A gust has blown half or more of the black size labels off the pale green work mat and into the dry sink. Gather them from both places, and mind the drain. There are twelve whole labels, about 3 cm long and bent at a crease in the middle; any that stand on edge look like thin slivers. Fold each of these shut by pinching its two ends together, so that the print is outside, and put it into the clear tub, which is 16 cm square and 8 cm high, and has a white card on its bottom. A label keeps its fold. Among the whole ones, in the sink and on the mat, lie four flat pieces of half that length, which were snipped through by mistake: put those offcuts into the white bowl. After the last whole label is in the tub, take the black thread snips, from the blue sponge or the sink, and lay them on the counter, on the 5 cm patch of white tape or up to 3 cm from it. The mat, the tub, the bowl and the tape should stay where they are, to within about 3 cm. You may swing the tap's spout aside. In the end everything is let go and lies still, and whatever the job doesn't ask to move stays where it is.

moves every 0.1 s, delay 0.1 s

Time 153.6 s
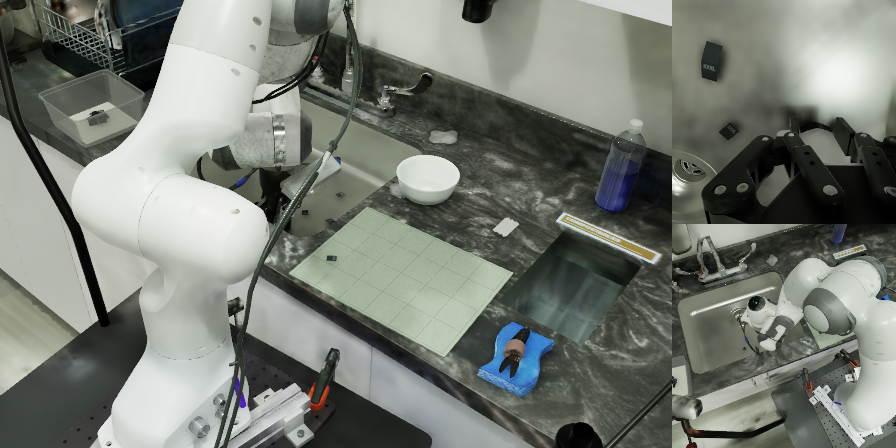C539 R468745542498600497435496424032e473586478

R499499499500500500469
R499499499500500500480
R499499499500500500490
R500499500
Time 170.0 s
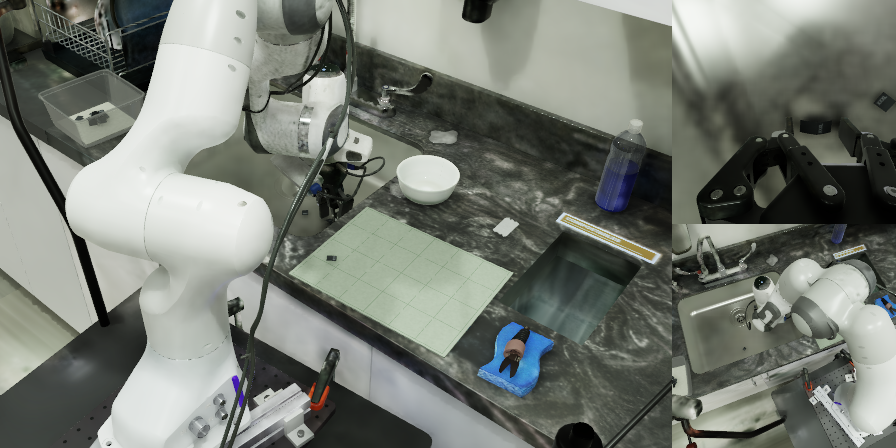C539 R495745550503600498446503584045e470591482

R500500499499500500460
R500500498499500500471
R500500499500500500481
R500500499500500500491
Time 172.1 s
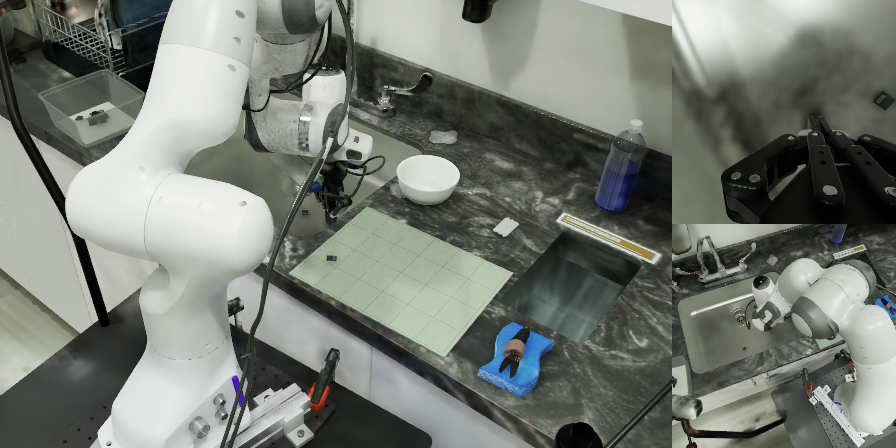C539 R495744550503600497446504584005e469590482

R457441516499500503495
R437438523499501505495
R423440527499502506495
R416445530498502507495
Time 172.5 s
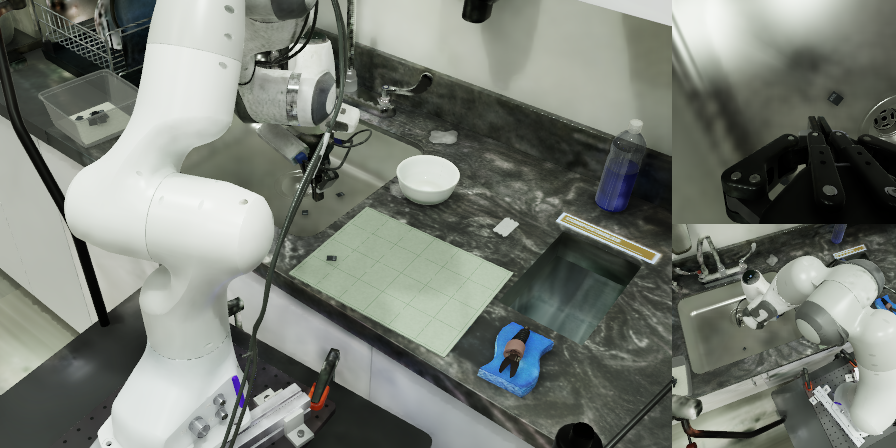C539 R485730556502600496446504584005e464583478

R416449530498503508495
R419451531498503509495
R421452532498504510495
R422452533498504510495
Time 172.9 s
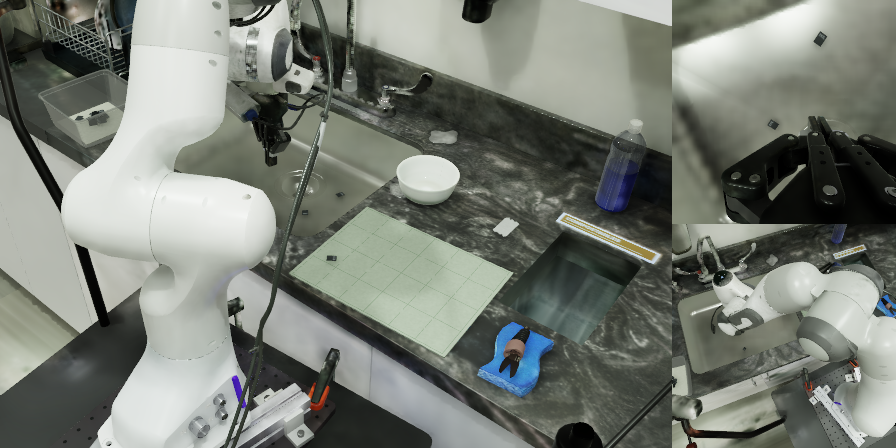C539 R461715566497600494447503585005e456578475

R421452534497504511495
R420452535497503511495
R419453536497503511495
R418455538497503511495
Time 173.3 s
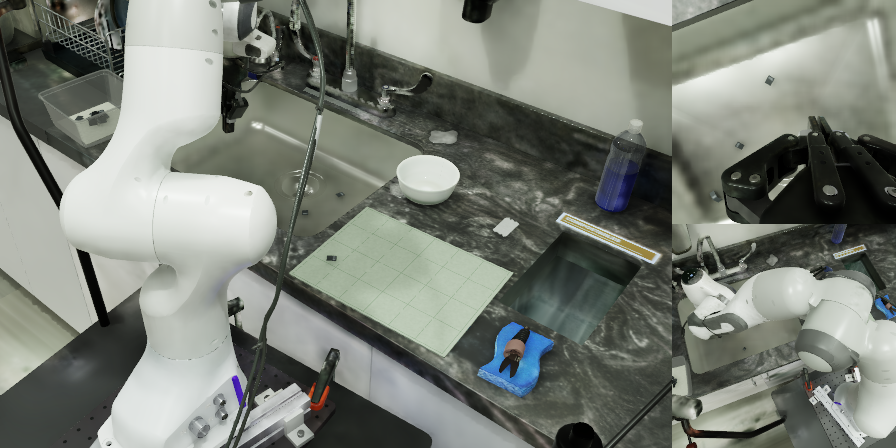C539 R435698577489599492449501586005e450579476

R417458540497503511495
R416460542497503511495
R413467537497503511495
R409473532497503511495
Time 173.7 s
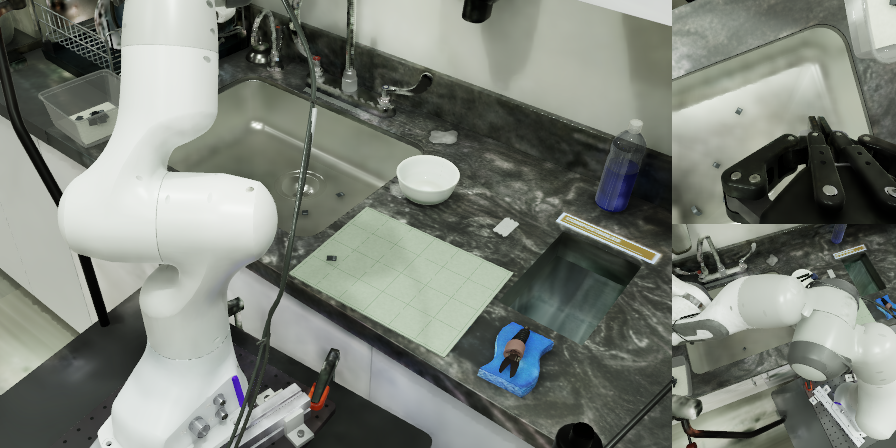C539 R412684586482598490451500587005e444583480

R405490522497502510495
R402504514498502509495
R414526508498502508495
R426541505498501507495
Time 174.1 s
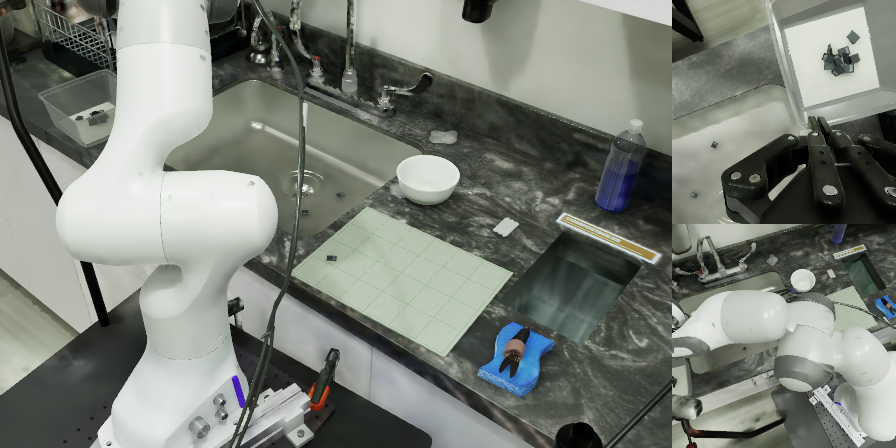C539 R389682590478597489452500588005e438590485

R448546506499501506495
R463546509500502506495
R476536511501502505495
R483525511501502505495
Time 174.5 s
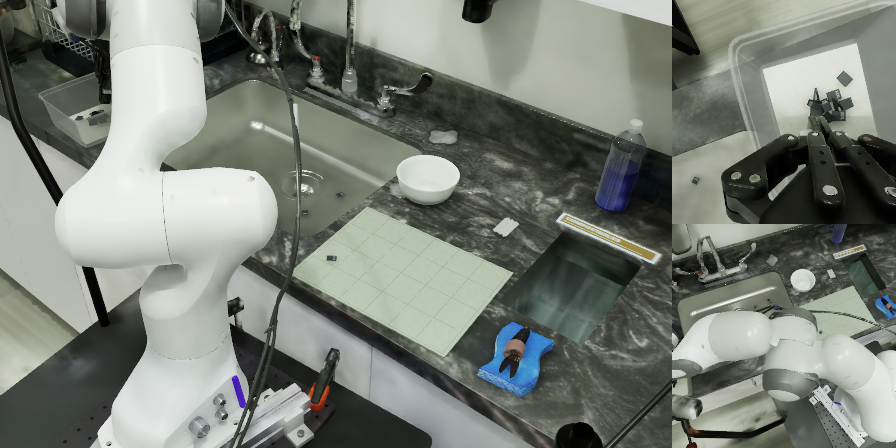C539 R374695588477596486452501588005e431599489

R487512510502501505495
R490503509502501504495
R491499508502501504495
R492497507502501504495
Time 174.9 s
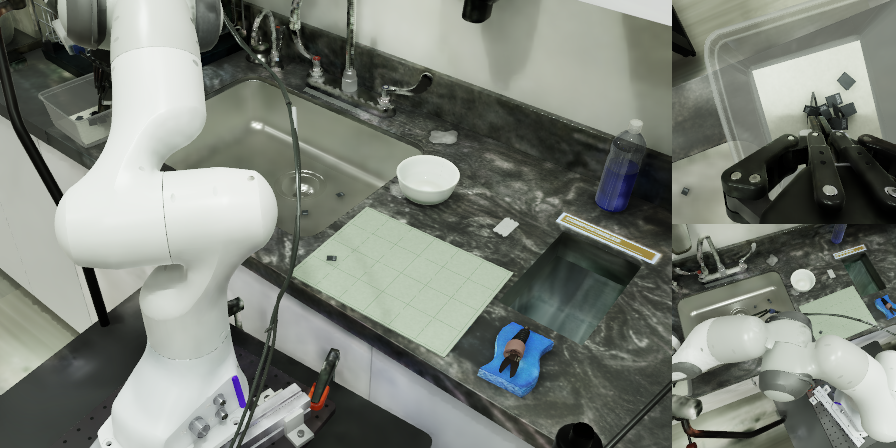C539 R372700589476596486453501588005e430603491

R492498506502501504495
R492499505501501504495
R493500503501501504495
R494500502500500503495
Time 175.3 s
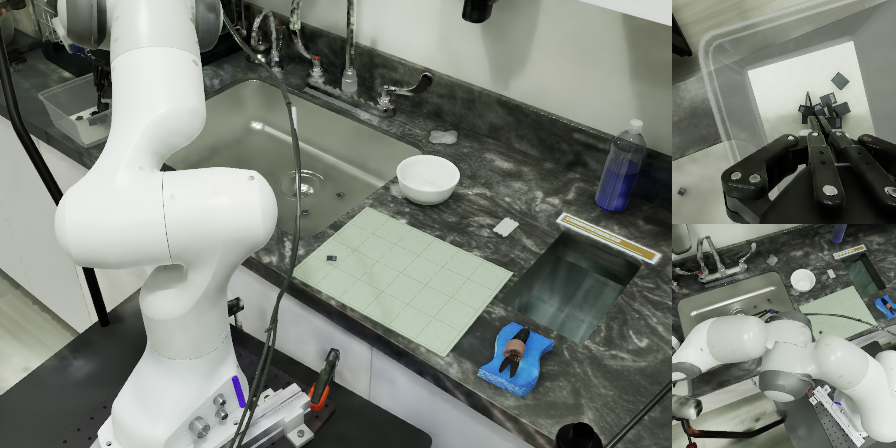C539 R372700591475596487453499588005e430603491

R496500501
hold
hold
hold
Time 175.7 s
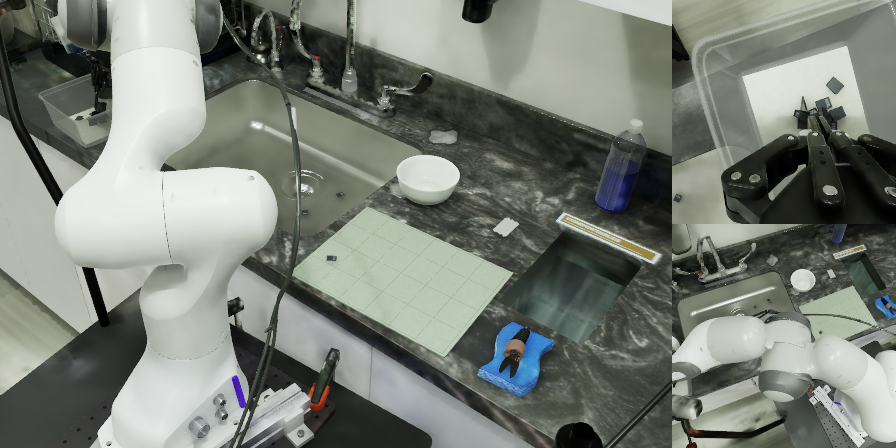C539 R370700591473596488454498589005e430604491

hold
hold
hold
R502500499500500500514
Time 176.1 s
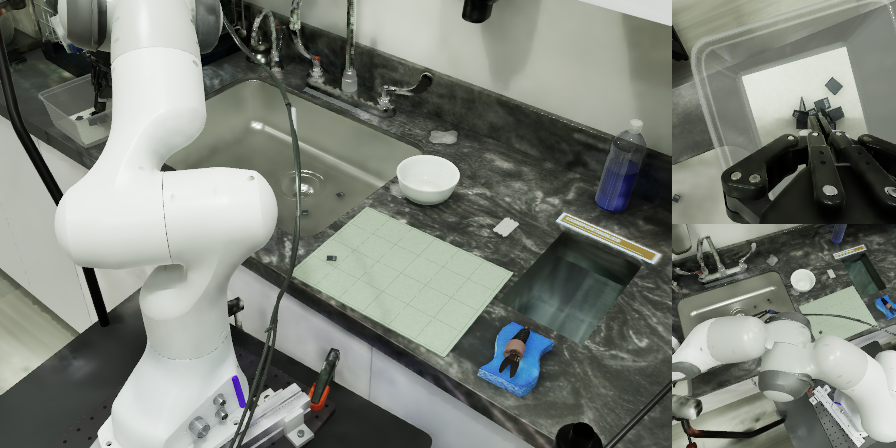C539 R370700591473596488453498588005e430604491

R502500499500500500513
R504494499500500500512
R506489499
R511476499
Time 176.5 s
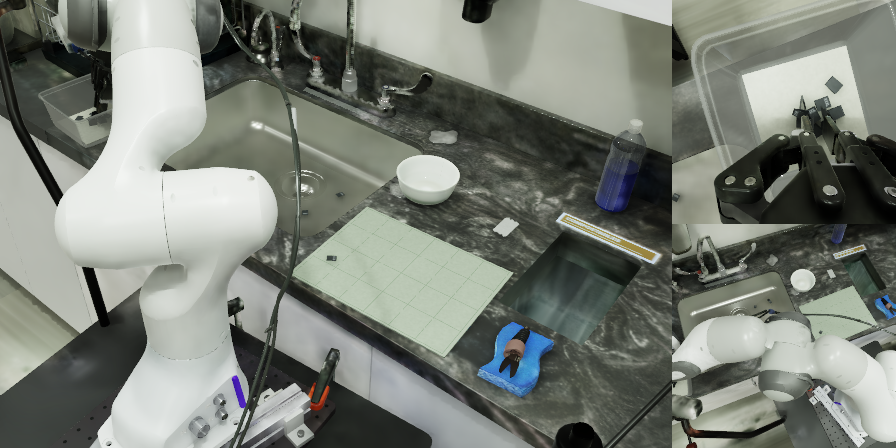C539 R370700591473595488453498588019e430603491

R517464498
R531451497
R544443495
R565452495498503498536
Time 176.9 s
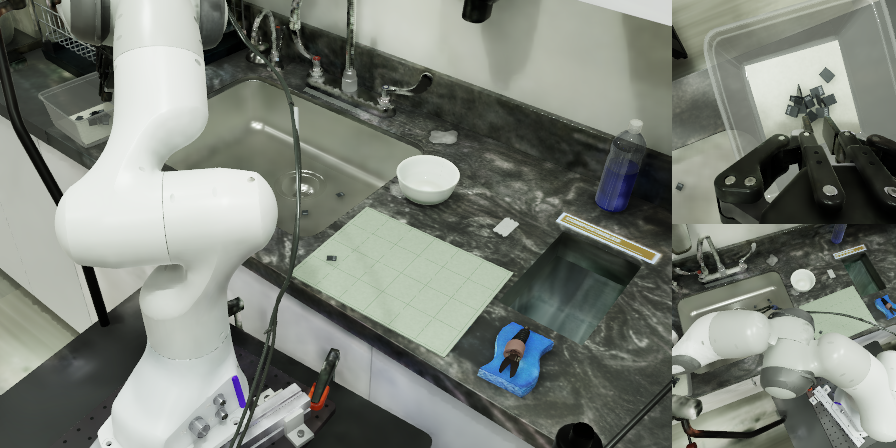C539 R376690594472595489453496588019e434600490

R581464493497505497536
R593483490496509495532
R599497487496511493522
R596514479496514491513
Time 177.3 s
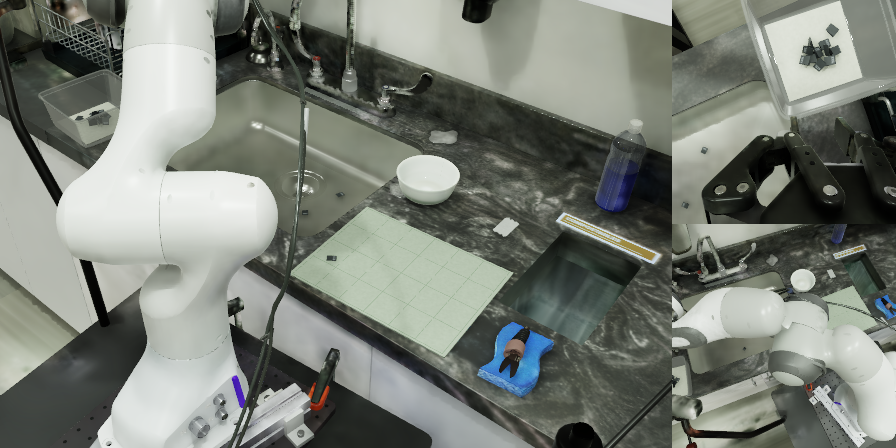C539 R397681596473596490459498591046e441594488

R591525471496515491500
R586533466497516490500
R583537463498518490500
R583538461499520489500
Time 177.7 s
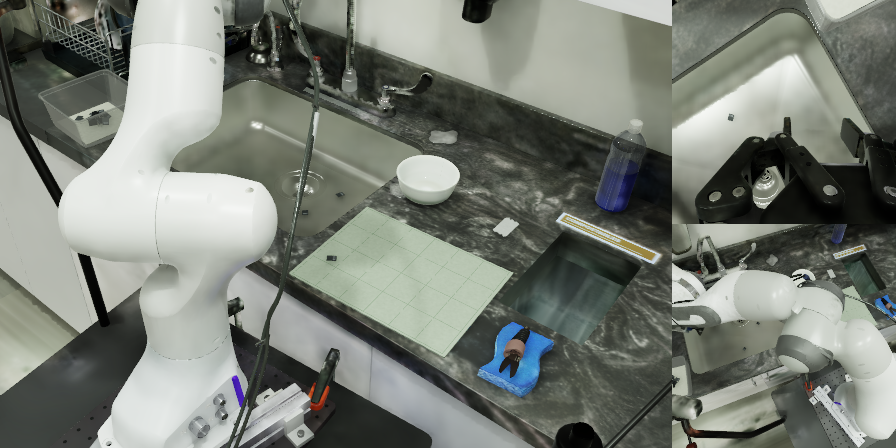C539 R425689593478597490471504596054e449589485

R583537460499521489500
R583536460499522488500
R583535461500522488500
R583534462500522488500
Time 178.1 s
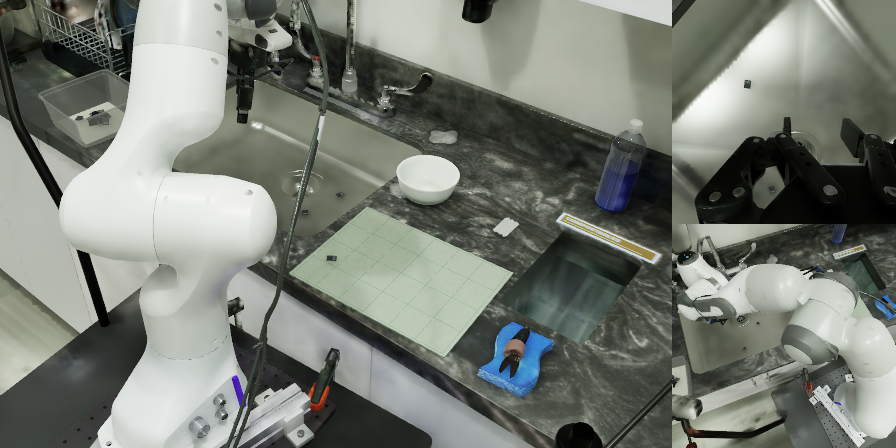C539 R453705585485599492493507600054e455586483

R583534463501522488500
R583534464501521489500
R583535465501520489500
R583536467501519490500
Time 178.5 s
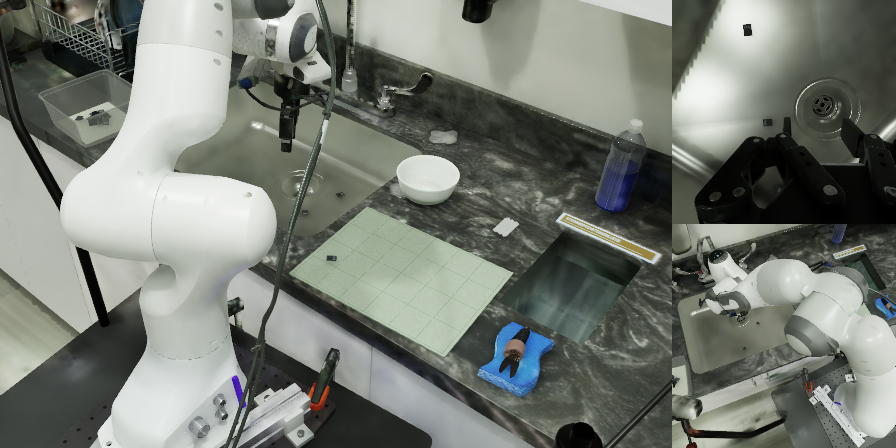C539 R478717576492600495514506599054e460587482

R583539470501518490500
R582541472502516491500
R580541474502515491500
R568540478501511493500
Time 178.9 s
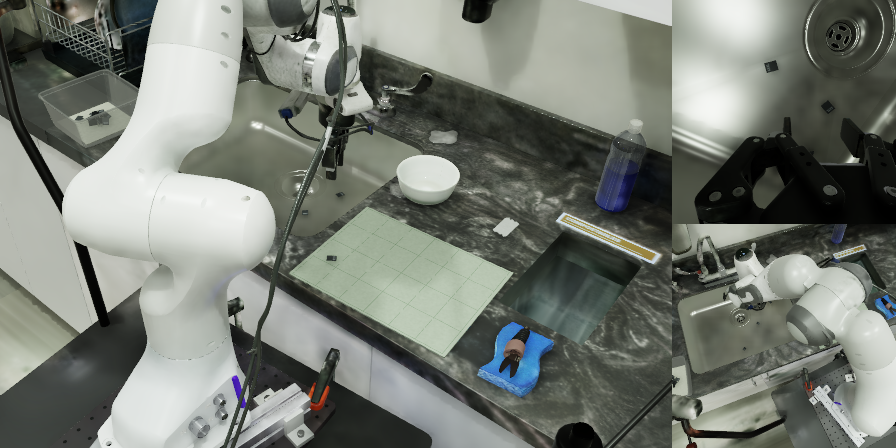C539 R500727569498600497528504596054e465590483

R556539482501509495500
R536533491501505496500
R522527499501502497500
R510516504
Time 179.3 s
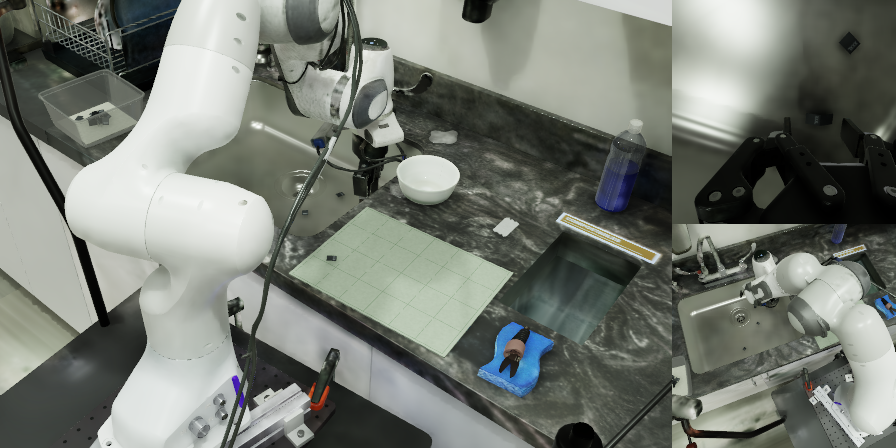C539 R516739561501600497537502593054e472597485

R504507506
R503500506
R502497505
R501497503
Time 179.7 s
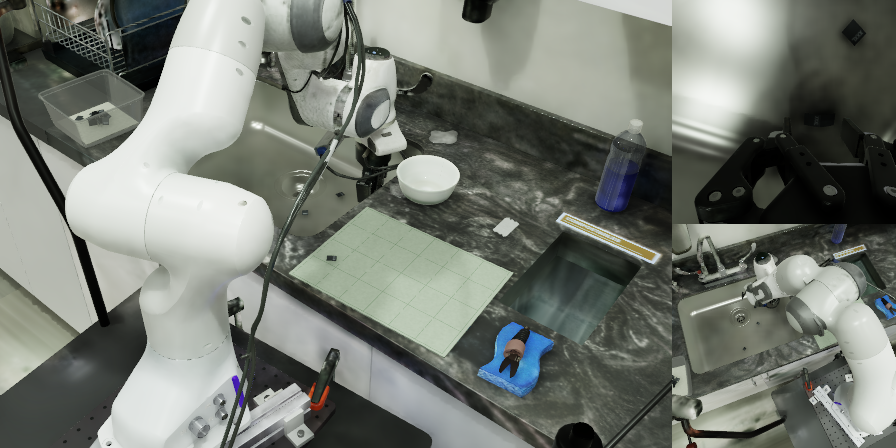C539 R518743562502600497537502593054e473600487

hold
hold
R500500498
R501500497
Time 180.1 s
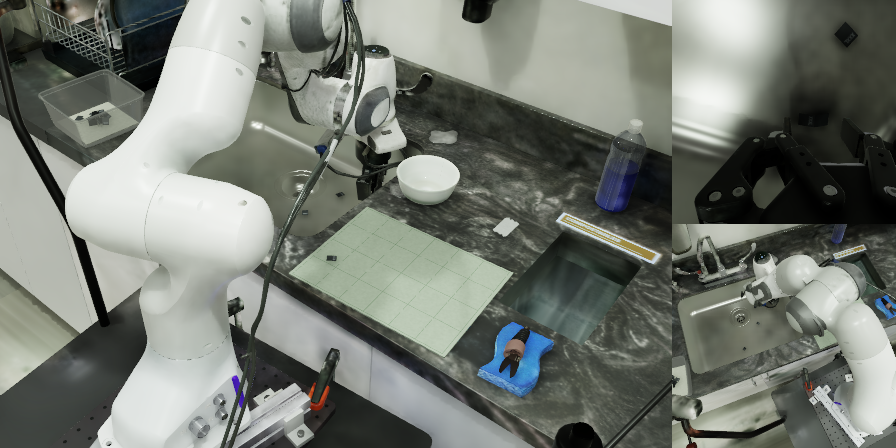C539 R517742563502600498537501593054e473600487

R502500497
R502500497
R501500497
R501500497
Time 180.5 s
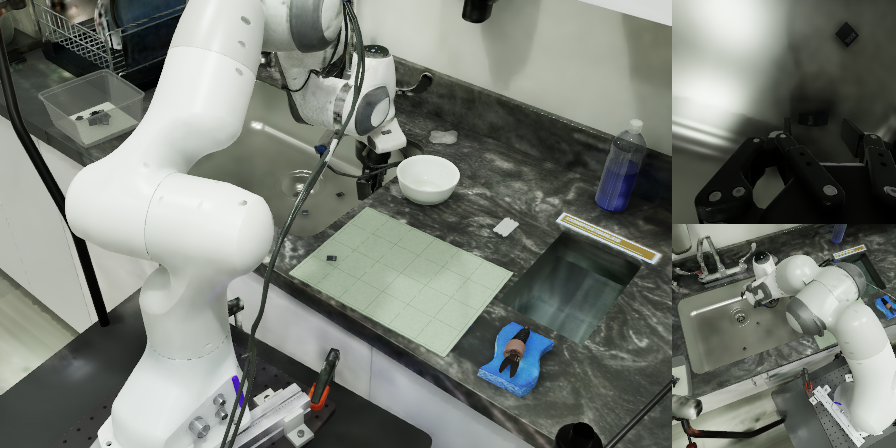C539 R518742563503600498536501593054e473600487

R500500498
R499500498
hold
hold
hold
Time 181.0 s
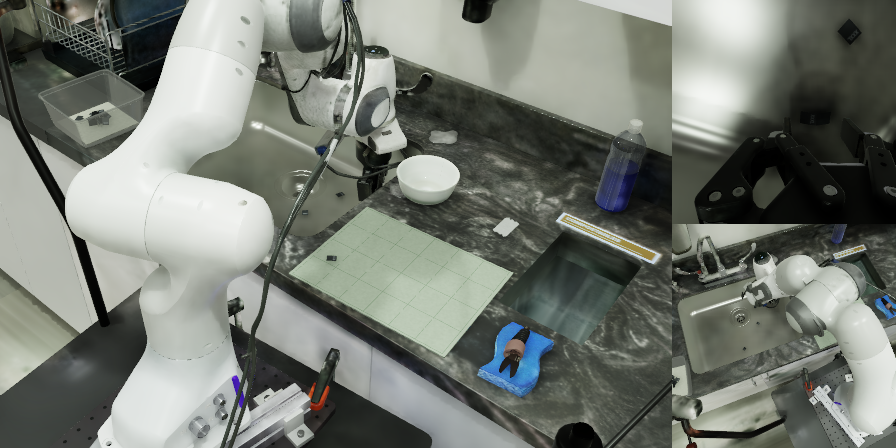C539 R518742563503600498536501593054e473600487

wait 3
R499499503
R497500507500498500500
R497503506
R497505505
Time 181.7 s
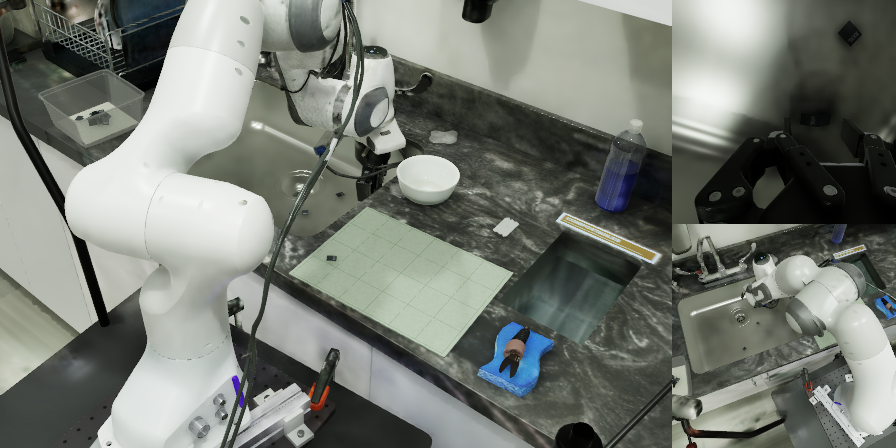C539 R517742563504600498536501593054e472600487

R499507503
R499509501
R500508501
R500507501
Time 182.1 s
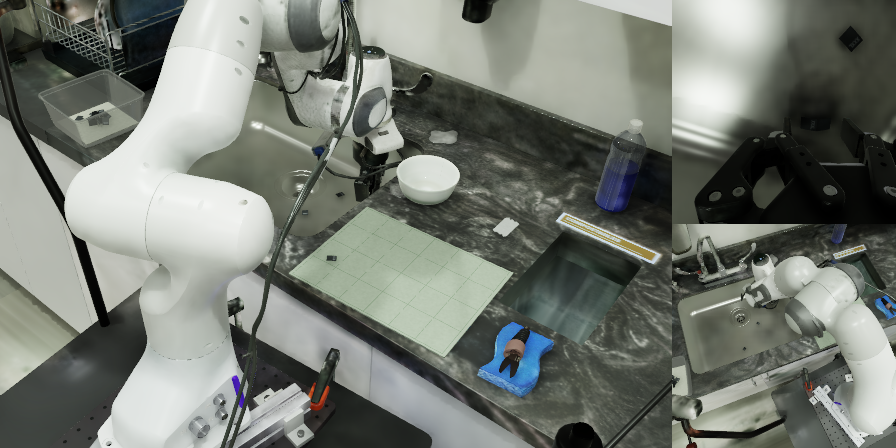C539 R517743563504600498535501594054e472600487

R500505502
R500504502
R500504502
R500504502
R500503502
R500503502
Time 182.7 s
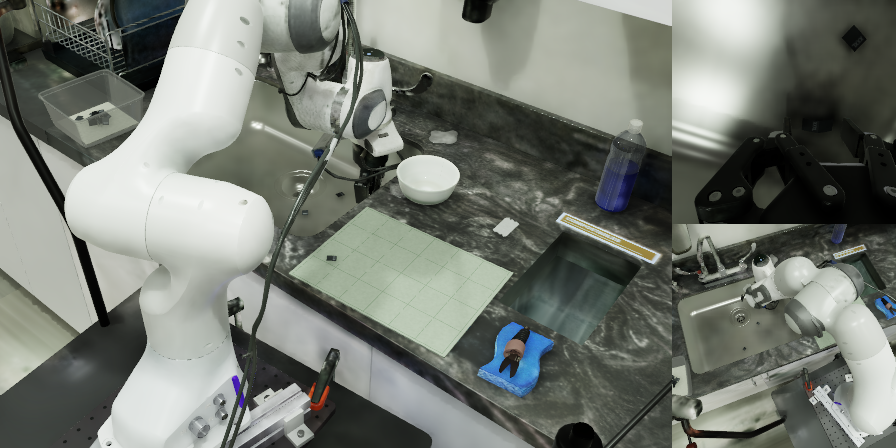C539 R517744563504600497535501594054e472601488

R500502503
R500501503
R500500503
R500500503
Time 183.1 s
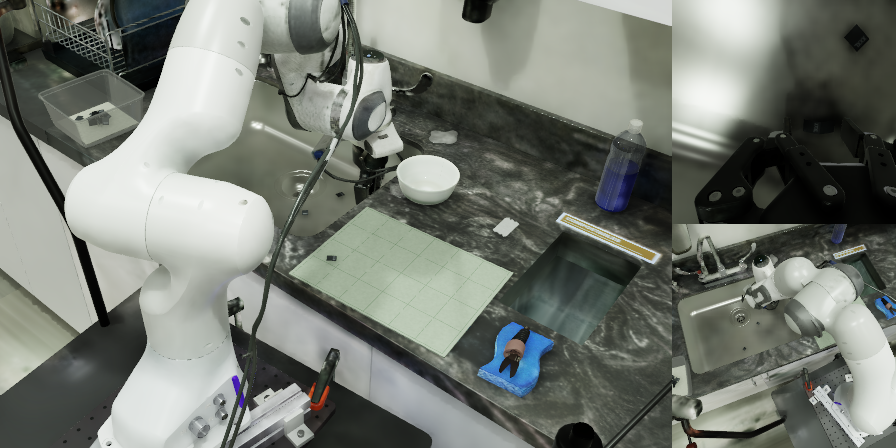C539 R517745563504600497535501594054e472601488

R500500503
hold
hold
hold
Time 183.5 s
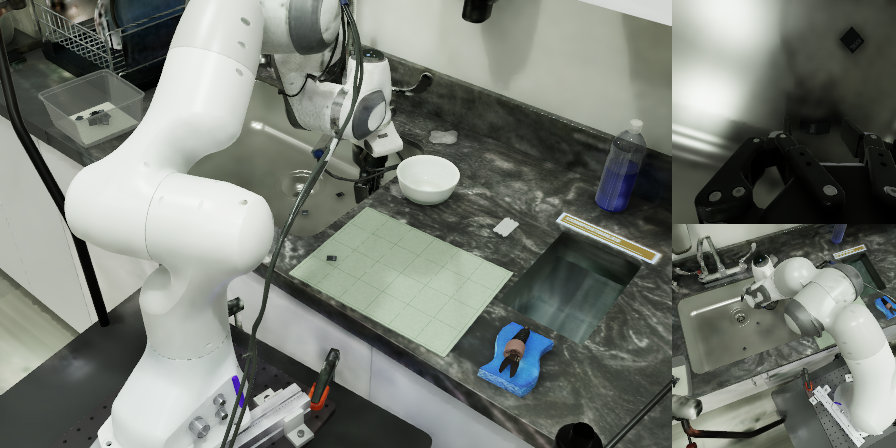C539 R517744564504600498535501594054e472601488

hold
hold
hold
R500499499500499501460
R500499499500499501460
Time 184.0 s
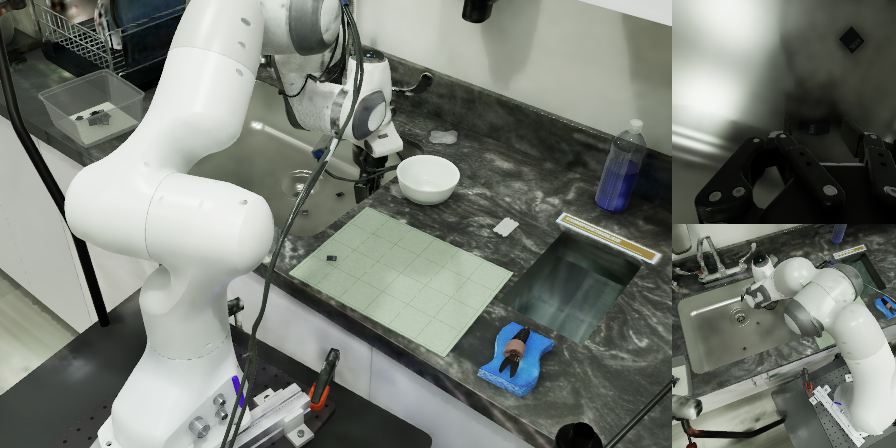C539 R517745564504600498535501594052e472602488

R500499499500500500460
R500499499500500500461
R499499499500500500471
R499499499500500500481
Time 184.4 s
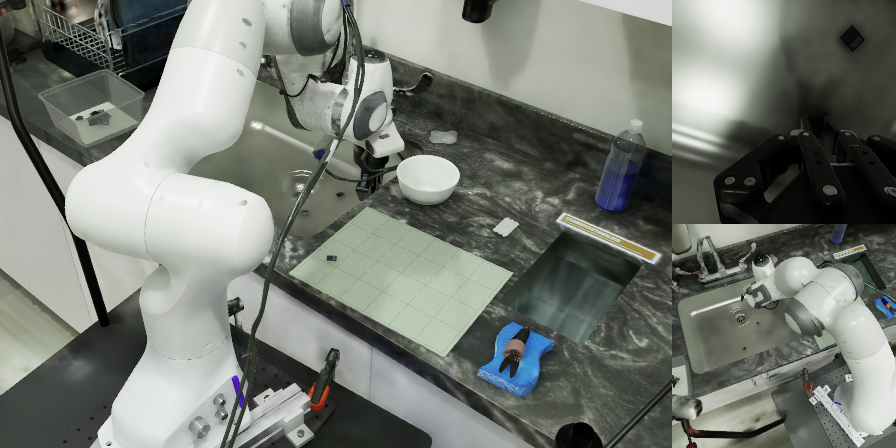C539 R517745564504600498535501594014e473602488

R499499499500500500491
R499499499500500500495
R499499499500500500495
R499499499500500500495
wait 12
R499491499
R499484500
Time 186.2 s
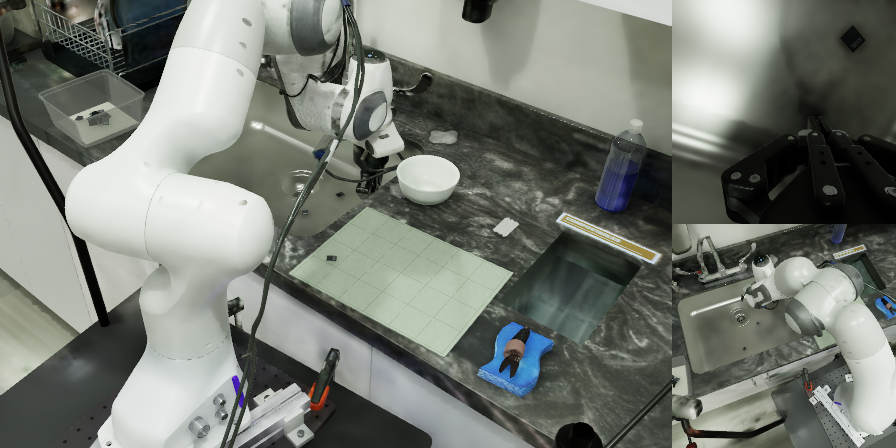C539 R517745564503600498535501594006e472601488

R491469501500499500495
R482456501499498501495
R459451501498494502495
R439451500497491503495
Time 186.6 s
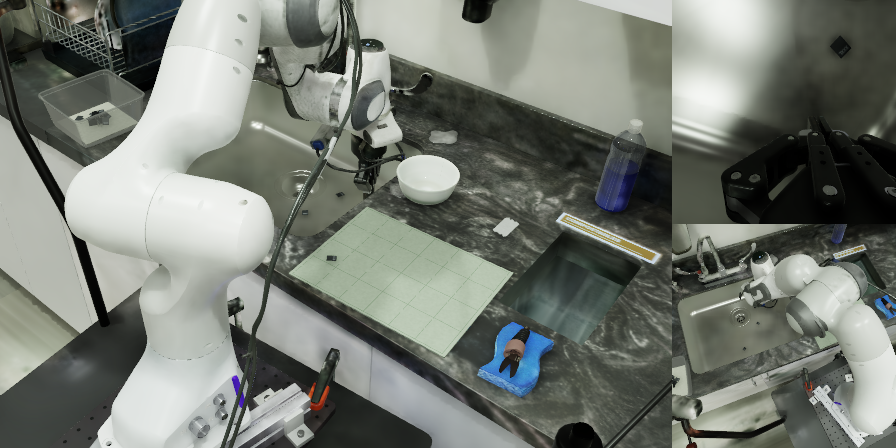C539 R514737565503600499533500594006e470597486

R424454500497488504495
R417458499497486504495
R418461498497484505495
R421461498497483505495
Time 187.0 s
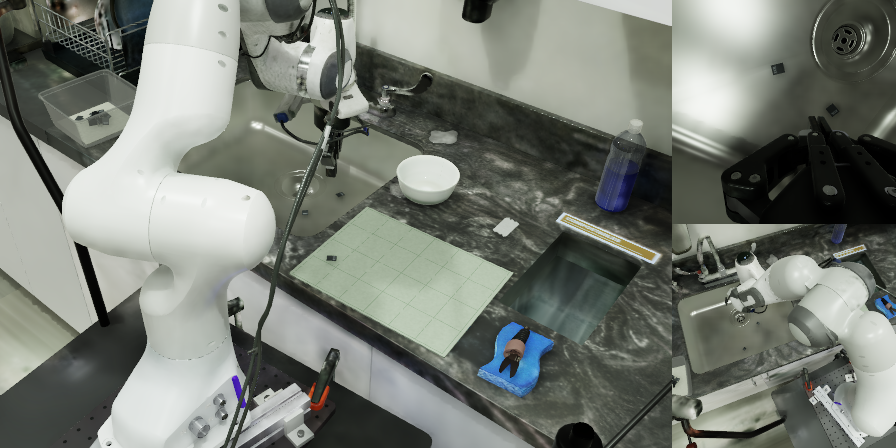C539 R488723568497600497520503598006e462585480

R425461502498482505495
R428461506498481505495
R429461514499481505495
R430462520499480506495
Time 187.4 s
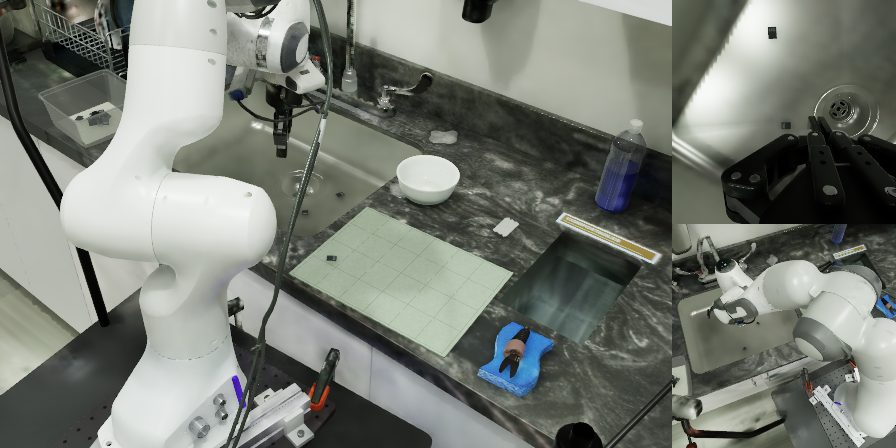C539 R463711570491599495500505600006e456579476

R431463528499480506495
R431463534500480507495
R431464537500481507495
R430465539500482508495
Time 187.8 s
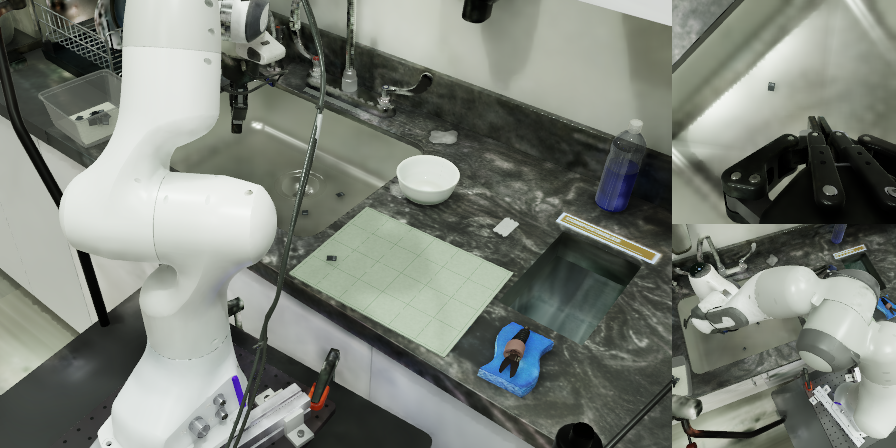C539 R443700574486599493481505598006e451577475

R429468541500482508495
R427470544501483509495
R426473545501484509495
R425474546501485509495
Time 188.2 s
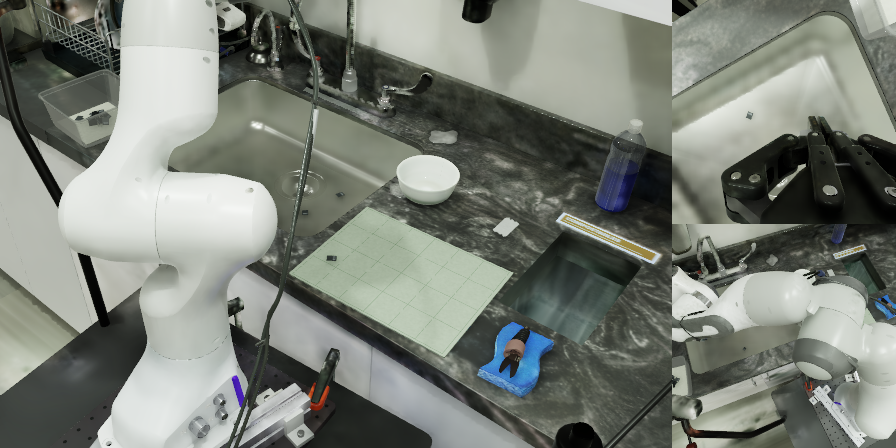C539 R420688582481598491462502592006e447579477

R421482539501486509495
R418489533501487508495
R417506524500490507495
R418519518500493506495
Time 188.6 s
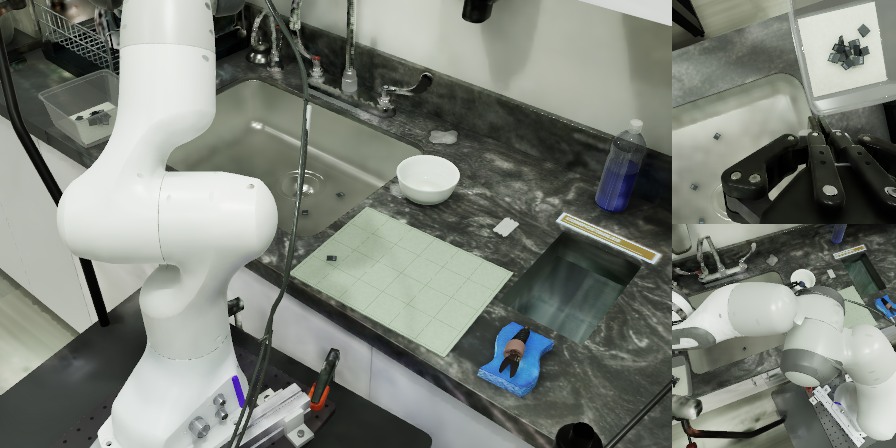C539 R392679589475596489446496584006e440587483

R433537515499497504495
R447549513
R465552515499503501495
R477551518500505500495
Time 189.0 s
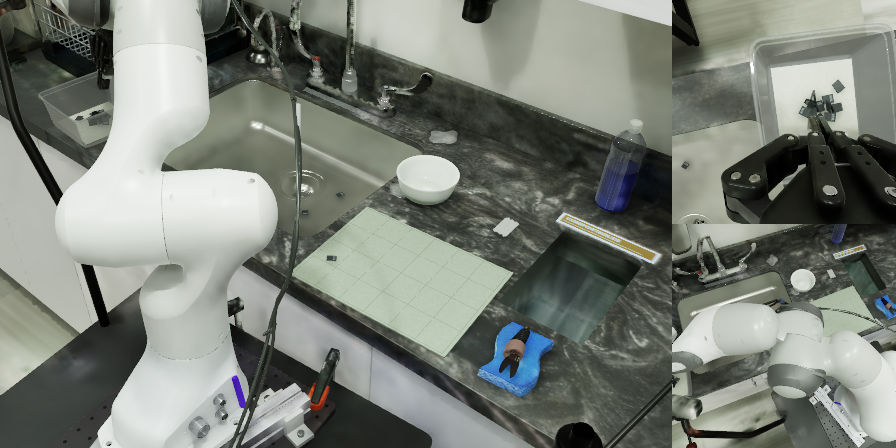C539 R374686588473595486440495580006e434595487

R487541519501505500495
R493532519501505499495
R498520518502505499495
R500513517502505499495
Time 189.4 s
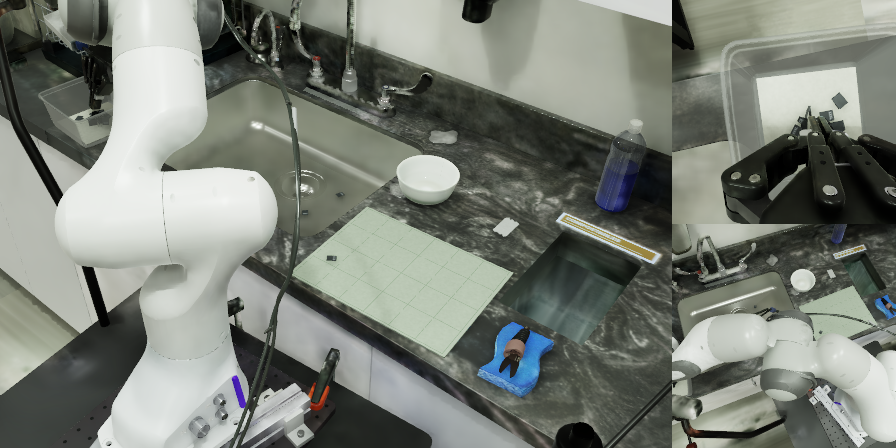C539 R369697588472595485440495580006e431602490

R502509516502505498495
R502508515502505498495
R503508514501505498495
R503509514501505498495
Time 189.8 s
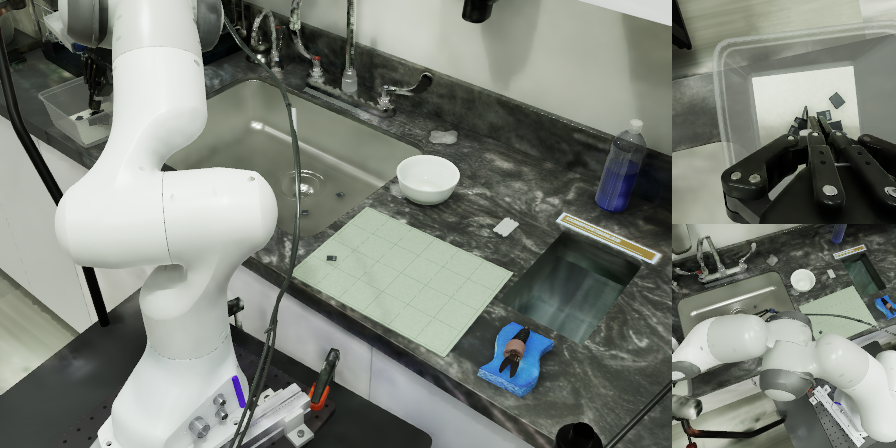C539 R368697589472595486441494580006e430603491

R503509513501504498495
R502507510501503499495
R501504506
R500501503
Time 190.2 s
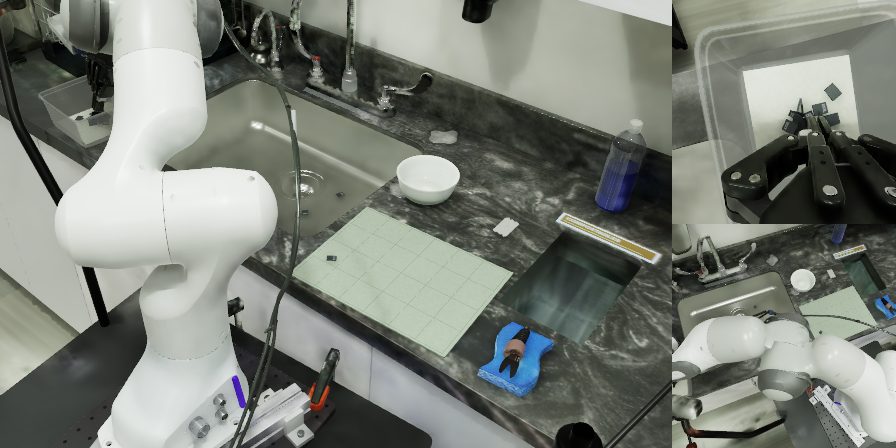C539 R369700592472595487444495582006e430605492

R501498501
R501497499
R501498498
R501499497
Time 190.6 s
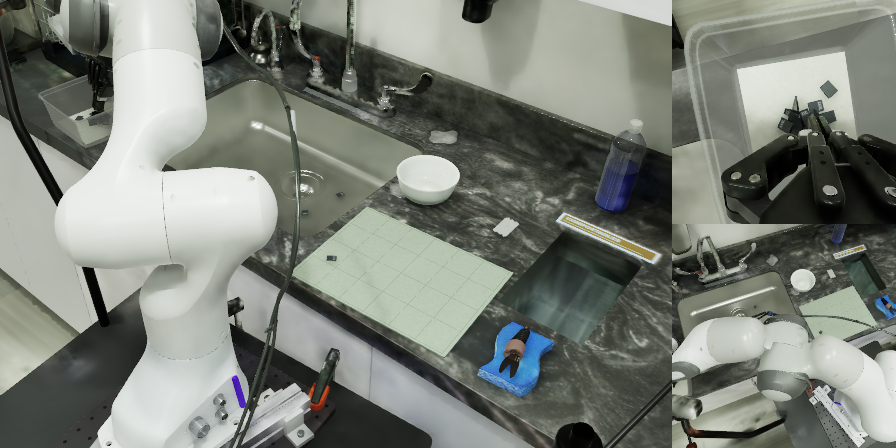C539 R368700593472595488444494583006e430607492

R501499497
R501499497
R501499497
R501499497
R501499497
R501499497
R501499497
R501499497
R502499497
R501499497
R501499498
R501499498
hold
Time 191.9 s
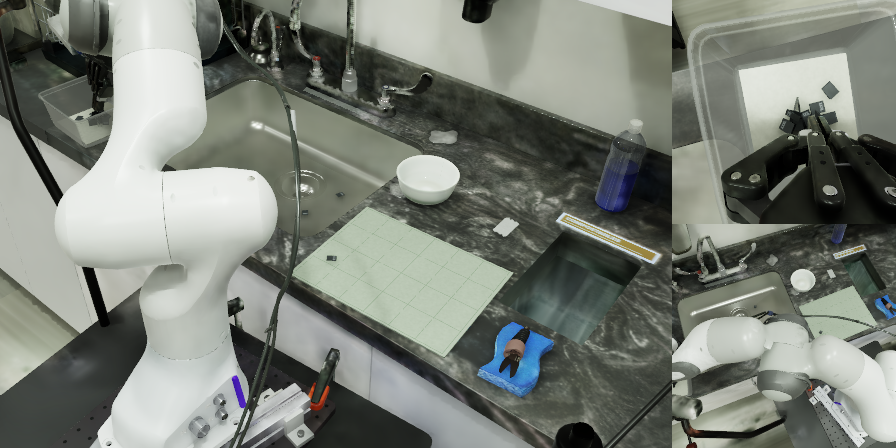C539 R368700592472595488444494583006e430606492

hold
hold
hold
hold
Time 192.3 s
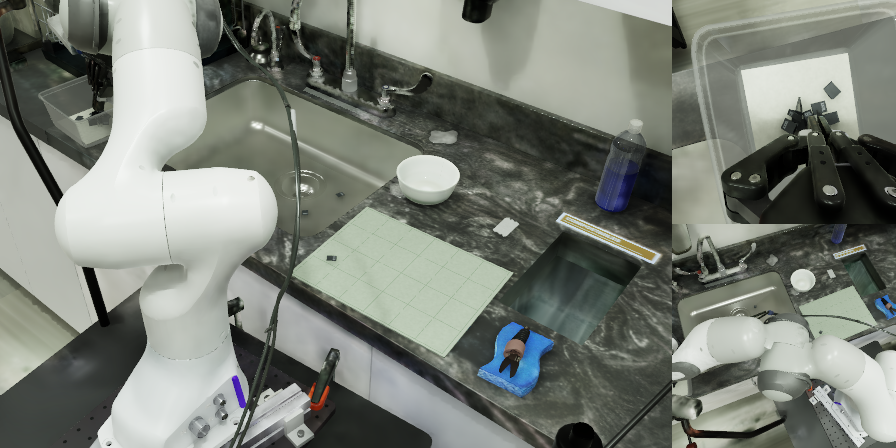C539 R369700592473595488444495583006e430605492

hold
R500500501500500500514
R500499501500500500513
R502494501500500500512
R504489502
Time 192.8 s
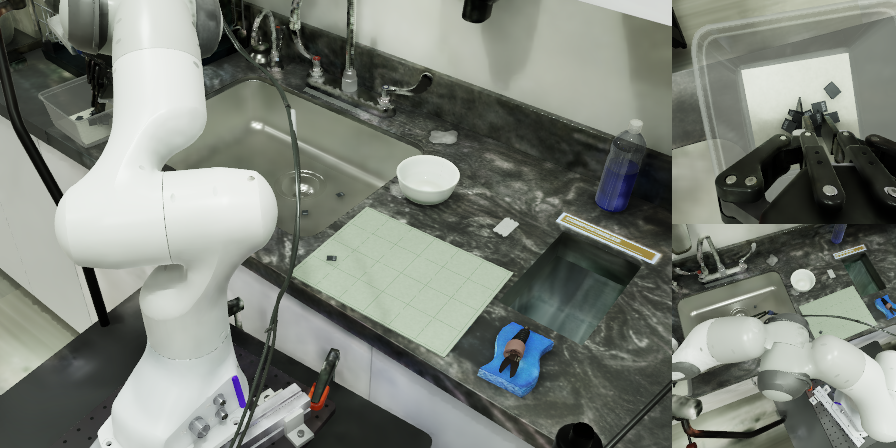C539 R369700592473595488444495583018e430605492

R510478502
R515468501
R527458500
R537451499
